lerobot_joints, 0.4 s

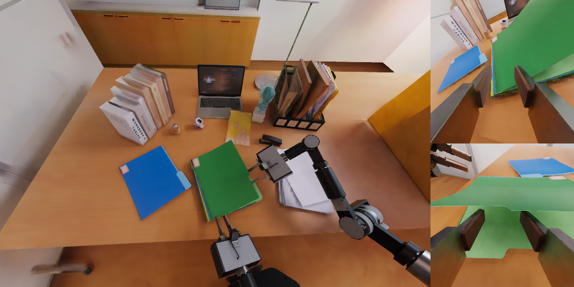R joints 153 -100 -80 -41 46 101 -81, 673 -37 92, -9 85 -53, 99 11 0, 45. L joints -89 -105 166 -111 71 92 -29, 547 135 88, 93 7 -35, -7 -92 -38, 28. Torso joints 498. Base. Camera 483 208 745, 52 -19 -83, -28 -96 4
{"right_j1.pos": 153.0, "right_j2.pos": -100.5, "right_j3.pos": -80.1, "right_j4.pos": -41.2, "right_j5.pos": 45.8, "right_j6.pos": 101.0, "right_j7.pos": -80.8, "right_grip.pos": 61, "left_j1.pos": -89.4, "left_j2.pos": -105.2, "left_j3.pos": 165.6, "left_j4.pos": -110.9, "left_j5.pos": 71.4, "left_j6.pos": 91.9, "left_j7.pos": -29.0, "left_grip.pos": 38, "t1.pos": 497.6, "forward.pos": 0.0, "left.pos": 0.0, "turn_left.pos": 0.0}

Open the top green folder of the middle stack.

{"right_j1.pos": 153.0, "right_j2.pos": -100.5, "right_j3.pos": -80.1, "right_j4.pos": -41.2, "right_j5.pos": 45.8, "right_j6.pos": 101.0, "right_j7.pos": -80.8, "right_grip.pos": 59, "left_j1.pos": -85.0, "left_j2.pos": -106.9, "left_j3.pos": 165.6, "left_j4.pos": -108.3, "left_j5.pos": 77.9, "left_j6.pos": 86.5, "left_j7.pos": -22.5, "left_grip.pos": 51, "t1.pos": 497.6, "forward.pos": -0.1, "left.pos": 0.1, "turn_left.pos": 0.0}
